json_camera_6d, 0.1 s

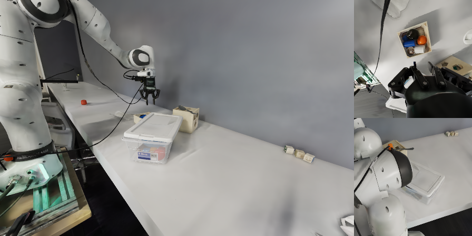R -180 -100 914, 0 97 25, 88 -12 45, 44. Camera 370, 5 -95 -32
{"arm": {"position": [-0.180, -0.100, 0.914], "rotation": [-0.466, -0.217, 0.858, 0.885, -0.116, 0.452], "gripper": 0.044}}

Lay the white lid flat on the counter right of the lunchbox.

{"arm": {"position": [-0.185, -0.099, 0.876], "rotation": [-0.355, -0.256, 0.899, 0.935, -0.081, 0.346], "gripper": 0.044}}
